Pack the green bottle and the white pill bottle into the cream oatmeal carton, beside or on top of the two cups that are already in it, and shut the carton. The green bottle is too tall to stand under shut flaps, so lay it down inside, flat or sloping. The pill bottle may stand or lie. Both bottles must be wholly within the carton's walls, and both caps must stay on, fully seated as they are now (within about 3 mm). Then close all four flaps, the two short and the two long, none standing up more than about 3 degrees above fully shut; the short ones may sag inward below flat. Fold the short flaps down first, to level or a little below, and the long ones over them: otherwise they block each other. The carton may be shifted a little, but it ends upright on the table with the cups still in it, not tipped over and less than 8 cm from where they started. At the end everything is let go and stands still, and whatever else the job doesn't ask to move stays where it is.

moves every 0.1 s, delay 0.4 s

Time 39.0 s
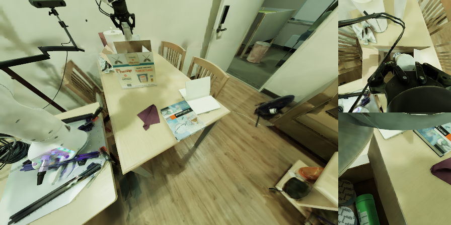C551 R427545456492593535598501519052e388464323

R499532503
R501534503
R501533502
R501532502
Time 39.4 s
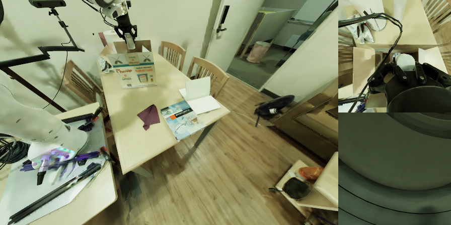C551 R427559457493593536598501518052e391466326

R500533502
R501534501
R501533500
R501528501
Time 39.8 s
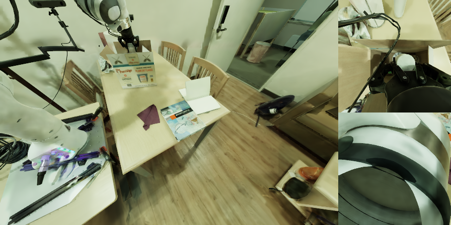C551 R427574458493593536598501518052e394469331

R501523501
R501519500
R501511500
R501508500
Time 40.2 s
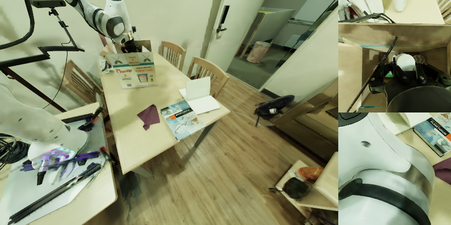C551 R427587458493593536598501518052e398473335

R500508500
R501511500
R502510500
R501507500
